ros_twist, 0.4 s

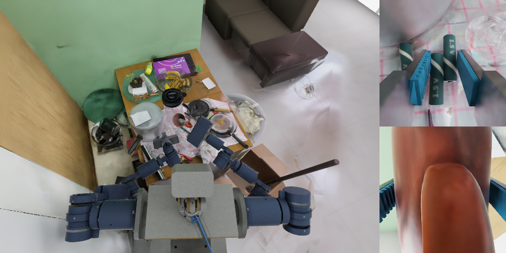R 505 26 319, 64 77 -1, -60 49 -64, 74. L 543 161 29, 62 17 -76, 26 -97 0, 25. Camera -85 18 1288, 49 -3 -87, -2 -100 2

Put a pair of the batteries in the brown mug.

right_twist: {linear: {x: 0.000, y: 0.000, z: 0.000}, angular: {x: 0.00, y: 0.00, z: 0.00}}
right_gripper: {position: 0.033}
left_twist: {linear: {x: -0.032, y: -0.010, z: 0.081}, angular: {x: 0.00, y: 0.00, z: 0.00}}
left_gripper: {position: 0.000}
